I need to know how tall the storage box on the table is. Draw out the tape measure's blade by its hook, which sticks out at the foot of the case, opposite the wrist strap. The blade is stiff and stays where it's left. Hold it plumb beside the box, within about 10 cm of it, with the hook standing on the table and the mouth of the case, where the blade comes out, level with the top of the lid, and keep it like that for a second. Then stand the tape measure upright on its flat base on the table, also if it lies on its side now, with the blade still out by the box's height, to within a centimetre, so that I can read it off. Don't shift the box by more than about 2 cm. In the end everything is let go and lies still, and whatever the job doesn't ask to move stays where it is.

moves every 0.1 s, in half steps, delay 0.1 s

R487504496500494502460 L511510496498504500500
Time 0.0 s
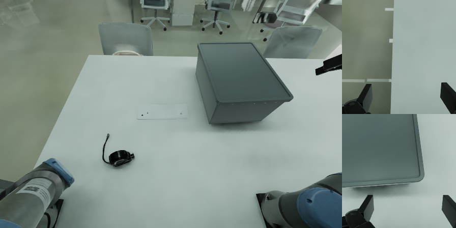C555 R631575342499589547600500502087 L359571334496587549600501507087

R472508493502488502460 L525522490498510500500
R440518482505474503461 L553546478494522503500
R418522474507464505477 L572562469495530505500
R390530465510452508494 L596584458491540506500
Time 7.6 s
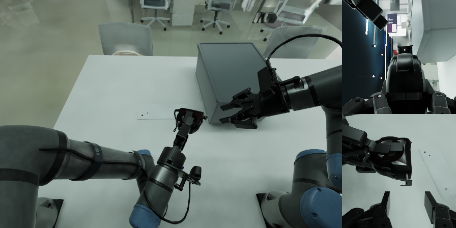C555 R545599314431571516523500597047 L520608314542495590500600505045

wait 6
R494506501500500500494
R490510502498500500494
R479522506498498500494
R473528507
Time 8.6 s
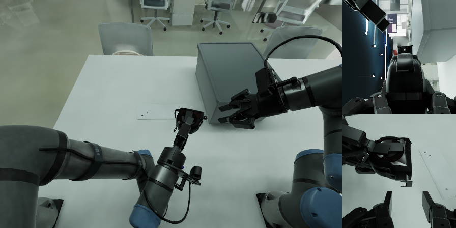C555 R544601315431571516523500597042 L520608314542495590500600505045

R467536510
R465536508
R469530508
R474524505
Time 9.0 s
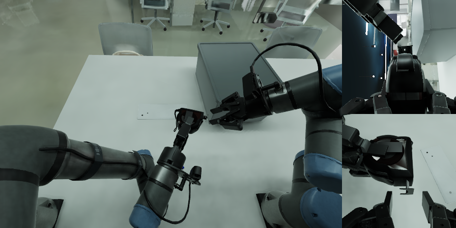C555 R538607316431571515522500598041 L520608314542495590500600505045

R484516503
R488512502
R494504501500500500460
R498502500500500500460
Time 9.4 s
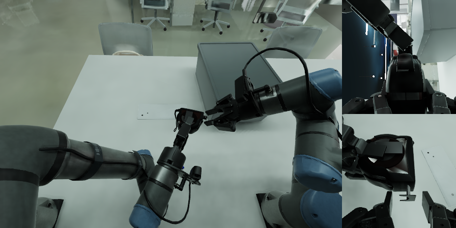C555 R535610317431571515522500598041 L520608314542495590500600505045

R500500498500500500461
R500500498500500500477
R500500498500500500487
R500500498500500500487
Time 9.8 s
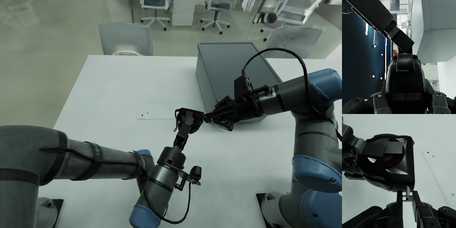C555 R535610317431571515522500597014 L520608314542495590500600505045

R500500498500500500487
R509500496
R519500495
R543500490
R561500487
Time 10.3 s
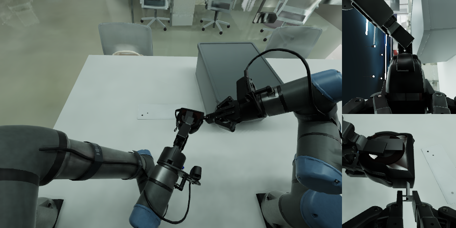C555 R537610316431571515522500597014 L520608314542495590500600505045

R582500481
R592500480
R600500478
R600502480
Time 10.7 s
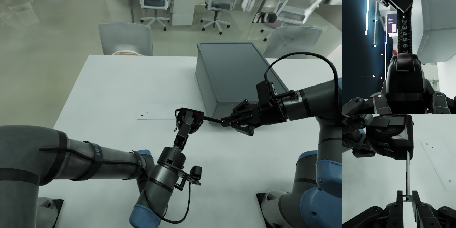C555 R552610313431571515522501598014 L520608314542495590500600505045

R598502480
R600502480
R600502480
R600502480
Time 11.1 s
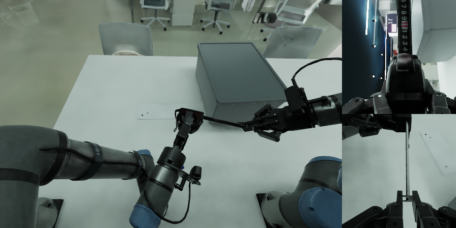C555 R570610309431571515522501598014 L520608314542495590500600505045

R590502482
R578498484
R555498490
R539498493
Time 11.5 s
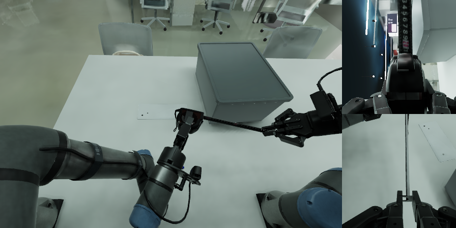C555 R586610305431571515522501598014 L520608314542495590500600505045

R518498497
R508498501
hold
hold
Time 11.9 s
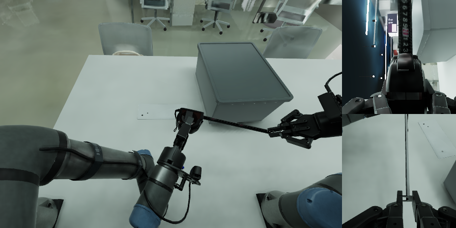C555 R589610304431571515522501598014 L520608314542495590500600505045

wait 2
R500498502500500500533
R502498500500500500533
R510492498500500500533
R515484495500500500523
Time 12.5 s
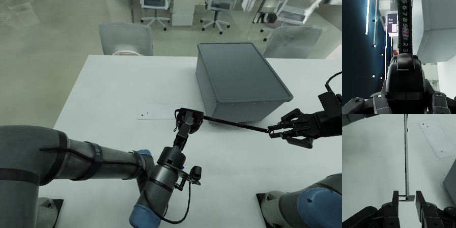C555 R590610305431571515522501598031 L520608314542495590500600505045

R533464492500500502510 L506498509504502511490
R545452490 L511496518508504523490
R569430486 L526490542517506552490
R578420482 L535486557523508571490
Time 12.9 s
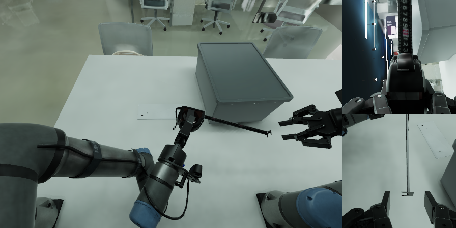C555 R597603303431571515522501597047 L522608316544496590490599509045

R580416482 L546480577533510594490
R572424485 L552480586537512605490
R553446489 L557482593540512613490
R537462493 L557486593539512615490
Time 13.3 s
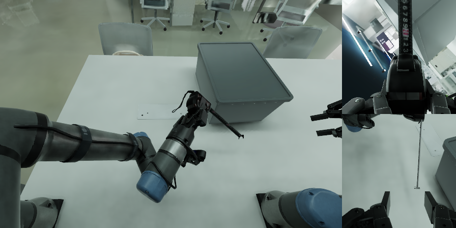C555 R611589300431571515522501597047 L531605330549507587438573530045

R516484497 L551492582534512602490
R506492499 L544496573530510590490
L530498554521508563490
L521502537516504544490
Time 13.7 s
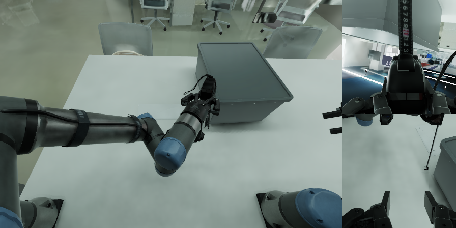C555 R614585299431571515522501597047 L540603345547519586412515545045

L509504519508502521490
L505504507503500508490
L500504502
L500504500
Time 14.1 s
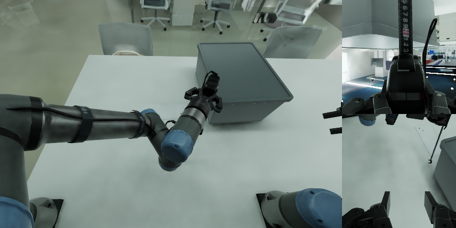C555 R614585299431570515522501598047 L542603348546521586412500547045

hold
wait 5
L500506500
L500510500
L500518500
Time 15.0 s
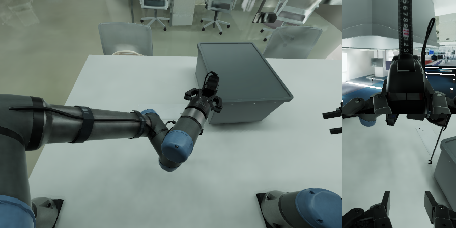C555 R614585299431570515522501598047 L542604348546521587411500547045

L500524500
L500530500
L500532500
L500526500
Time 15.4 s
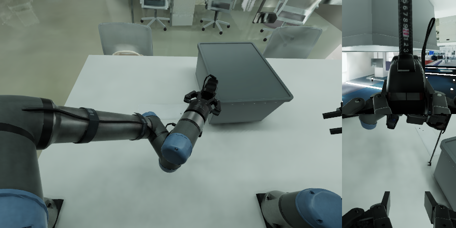C555 R614585299431570515522501598047 L542608348546521587411500547045

L500520500
L500512500
L500508500
L500504500
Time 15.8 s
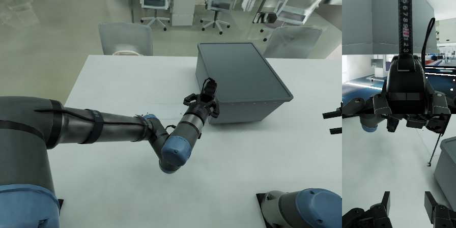C555 R614585299431570515522501598047 L542612348546521587411500547045

hold
hold
hold
hold
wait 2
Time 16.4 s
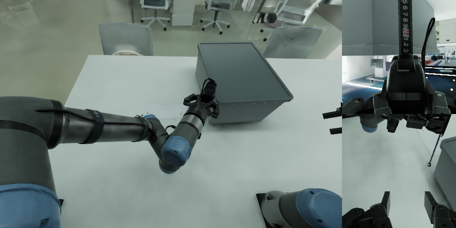C555 R614585299431570515522501598047 L542612348546521587411500547045

hold
hold
hold
hold
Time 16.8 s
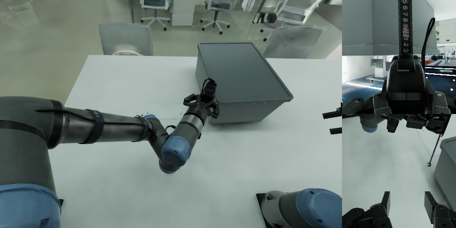C555 R614585299431570515522501598047 L542612348546521587411500547045

hold
hold
hold
hold
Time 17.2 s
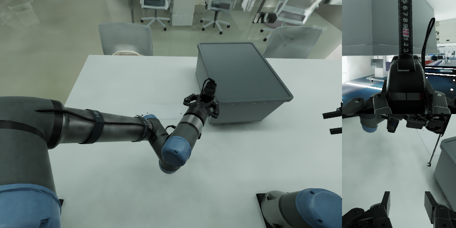C555 R614585299431570515522501598047 L542612348546521587411500547045

hold
L498492500496500503490
L496484499494500503490
L485470497483496505490
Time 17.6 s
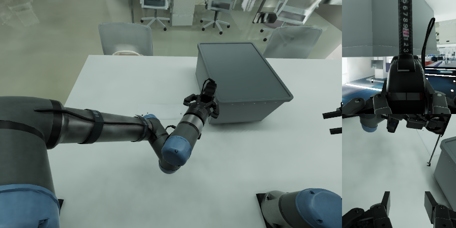C555 R614585299431570515522501598047 L541612348545523586412500547045

L479462494474492505490
L463468488457488508490
L455480486447486509490
L442508480431484512490
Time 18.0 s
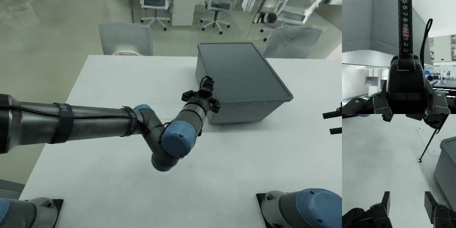C555 R614585299431570515522501598047 L537608346539542582409504541045

L437528479425482513490
L433554475417480515490
L433564475418478517490
L431576476414478517490
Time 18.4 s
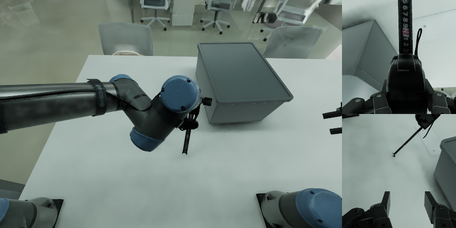C555 R614585299431570515522501598047 L525616342525581554404512526045

L431576476414478517490
L438580472417480515490
L446584471422480516490
L476588466439484513490
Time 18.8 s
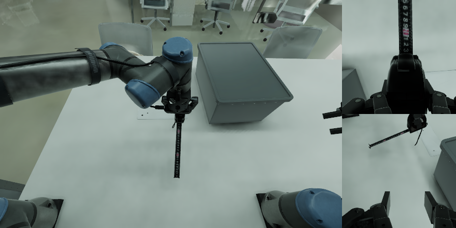C555 R614585299431570515522501598047 L513631337510599505401510506045

L499592462453488510490
L538594451476494504490
L562594448488498502490
L583584442
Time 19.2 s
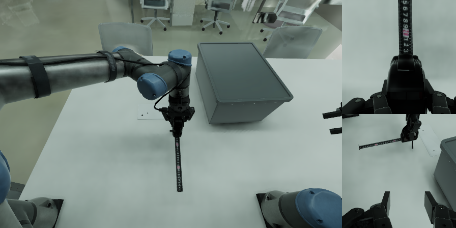C555 R614585299431570515522501598047 L514648329505598479400504497045

L585576440
L590558437
L592550437
L585540442
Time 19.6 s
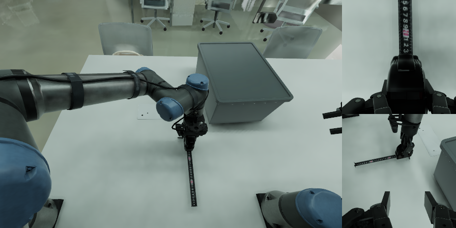C555 R614585299431570515522501598047 L530662318504598478400504497045

L574538450
L553530464
L538524475
L518512489
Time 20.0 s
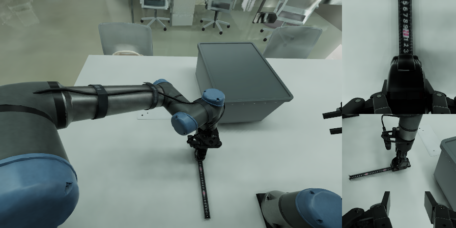C555 R614585299431570515522501598047 L542669309504598478400504497045

L511508494
L504506497
L504506497
L502504498
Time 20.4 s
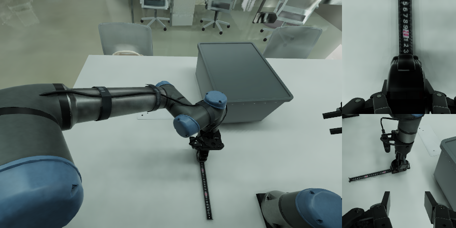C555 R614585299431570515522501598047 L544669308505598479400504497045

L502504498
L500504498
L500504498
L500504498
L500504498
L500504498
L500504498
L500504498
L500504498
L500504498
L500498498499500496490
L500492498501500492490
L498484498500498480490
L496474501503496469490
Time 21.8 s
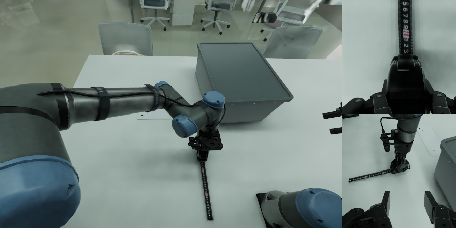C555 R614585299431570515522501598047 L544669308508597479400508497045

L492468503504494455490
L491466504507494446490
L487470506508492442490
L487470506508490440490
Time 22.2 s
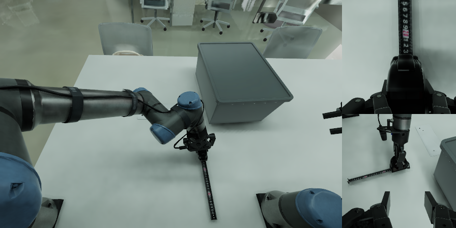C555 R614585299431570515522501598047 L542665308536591482407536494045

L485472507508490440490
L485472505508490440490
L483472507510490439490
L483476505508490440490
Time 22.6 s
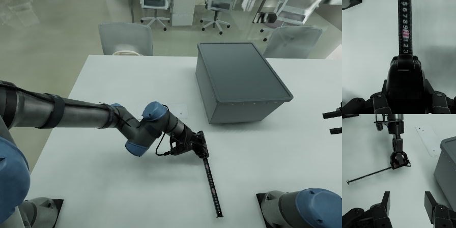C555 R614585299431570515522501598047 L539660309569571489428569491045

L471464507510484443490
L459452509513480445490
L439430513516468451490
L426418517518464452490
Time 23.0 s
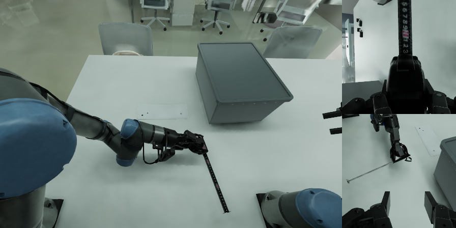C555 R614585299431570515522501598047 L533653311591542503459591491045

L412400520521456456490
L405394523523452457490
L412400518520454462490
L422412518516460467490
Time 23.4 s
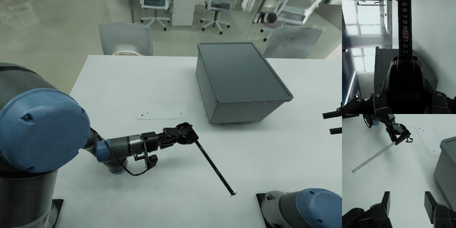C555 R614585299431570515522501598047 L517635314594512533488599496045

L445440512512474476490
L461456507509482482490
L484480503505492493490
L494492501
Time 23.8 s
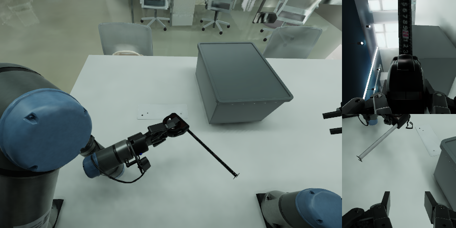C555 R614585299431570515522501598047 L507624317587496548503600503045

hold
hold
hold
hold
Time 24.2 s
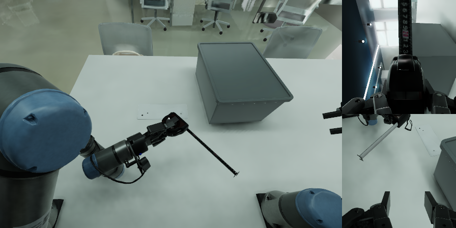C555 R614585299431570515522501598047 L507624317587496549503600503045

hold
hold
hold
hold
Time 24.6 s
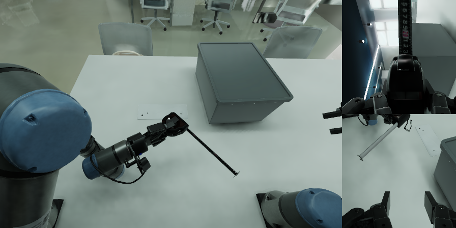C555 R614585299431570515522501598047 L507623317587495549503600503045

hold
hold
hold
hold
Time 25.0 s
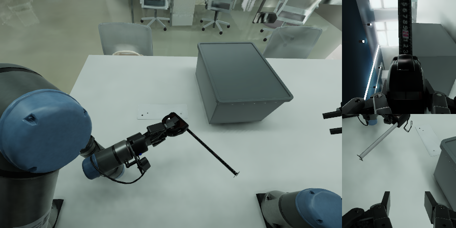C555 R614585299431570515522501598047 L507623317587495549503600503045

hold
hold
hold
hold
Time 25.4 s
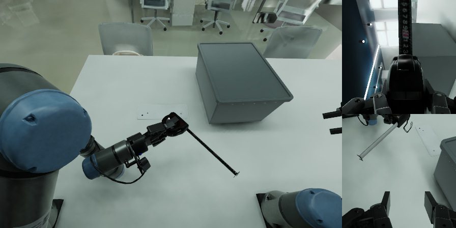C555 R614585299431570515522501598047 L507623317587495549503600503045

hold
hold
hold
hold
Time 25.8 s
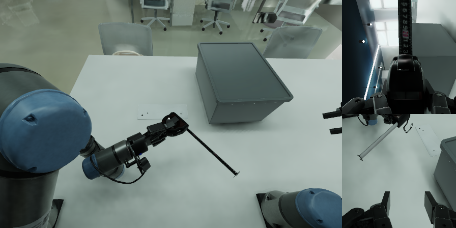C555 R614585299431570515522501598047 L507623316587495549503600503045

hold
hold
hold
hold
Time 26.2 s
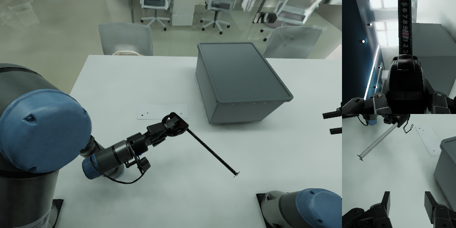C555 R614585299431570515522501598047 L507623316587495549503600503045

hold
hold
hold
hold
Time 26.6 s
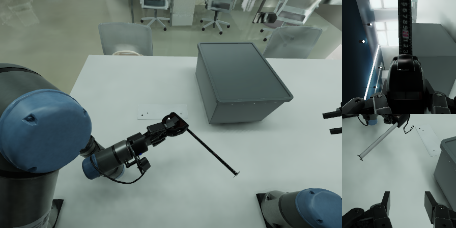C555 R614585299431570515522501598047 L507623316587495549503600503045

hold
hold
hold
hold
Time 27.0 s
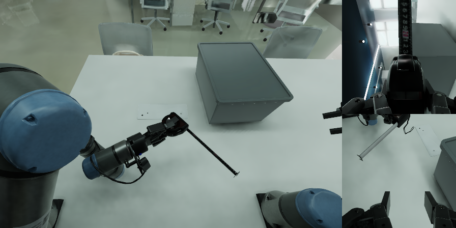C555 R614585299431570515522501598047 L507623317587495549503600503045

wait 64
L492506499494500503490
L482512499491500508490
L461524499481498518490
L447534499476496525490
L429546499467494532490
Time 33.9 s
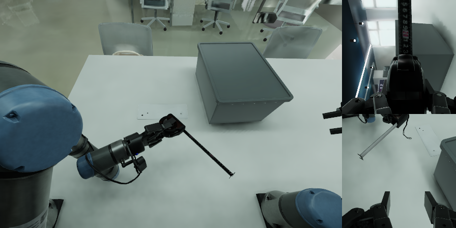C555 R614585299431570515522501598047 L503626316587506550496600496045

L420554498464496535490
L433560498465496533490
L453562500470496528490
L495572505479496520490
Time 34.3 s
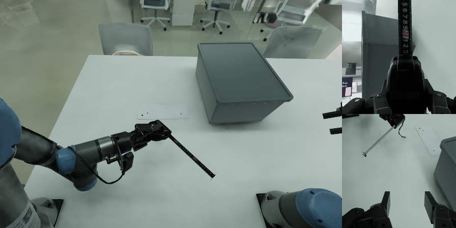C555 R614585299431570515522501598047 L490637316581534548476593474045

L522576510486498515490
L561580511492500510490
L578578515493500507490
L592568514486500511490
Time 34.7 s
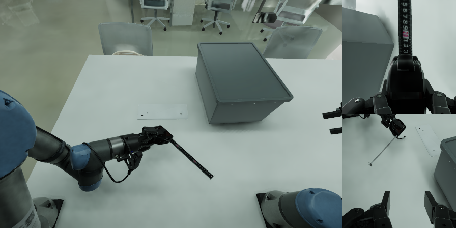C555 R614585299431570515522501598047 L496650318577545545468588466045

L590560516480500516490
L586540515472500525490
L580530516469500530490
L565514513464500535490
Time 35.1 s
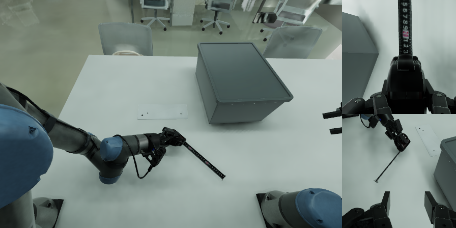C555 R614585299431570515522501598047 L512661321570560538458578454045

L555512511462500535490
L540506509460500538490
L536504510460502538490
L532502509460502538490
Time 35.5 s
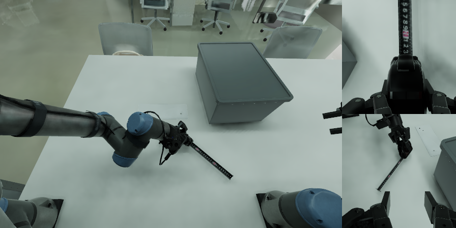C555 R614585299431570515522501598047 L522663323553582519442552437045

L532502509458500538490
L532508507462500535490
L532512509465500533490
L532520507474500525490
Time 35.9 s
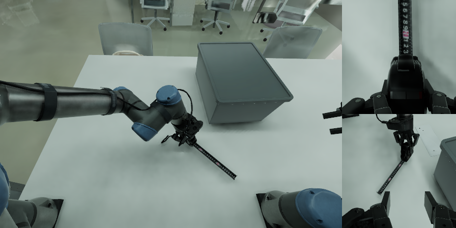C555 R614585299431570515522501598047 L528663324532595496433520428045

L532524507479500520490
L525528504490500510490
L521526502495500505490
L510520500
